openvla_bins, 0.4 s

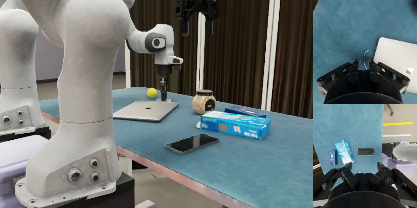R 112 -193 812, 2 96 26, -77 18 -61, 85. L 37 -37 1443, 0 98 22, -13 22 -97, 25. Camera 320, 0 -97 -23

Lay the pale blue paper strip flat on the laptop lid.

128 128 128 128 128 128 255 128 130 128 128 127 128 0
